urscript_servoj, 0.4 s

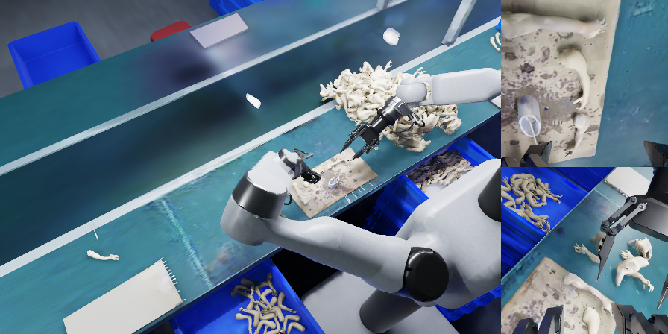R joints -143 -30 88 99 38 32 -38, 414 -56 141, -5 86 -50, 80 33 49, 40. L joints 118 48 -58 -108 109 7 -20, 458 48 109, 19 -68 -71, 98 7 20, 80. Camera -40 591 1137, 49 -29 -82, -53 -85 -2
servoj([-2.4991, -0.5159, 1.5308, 1.7246, 0.6574, 0.5582, -0.6655]) # right
rq_move(139) # right
servoj([2.0629, 0.8385, -1.0185, -1.8819, 1.9006, 0.1233, -0.3440]) # left
rq_move(23) # left

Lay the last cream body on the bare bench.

halt
